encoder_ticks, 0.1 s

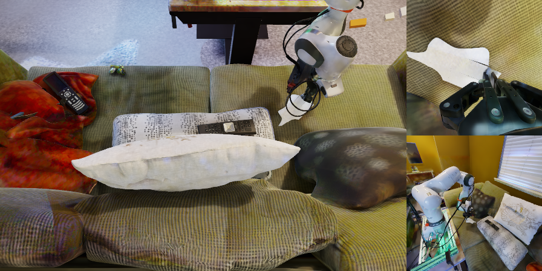R joints 22 69 5 -119 -24 179 -15, 328 235 39, -17 0 -99, -88 44 15, 9. Camera 982 -187 982, -45 0 -89, 0 100 0
2297,2828,2101,696,1770,4079,1874,9

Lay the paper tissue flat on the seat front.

2325,2814,2137,687,1816,4043,1936,0
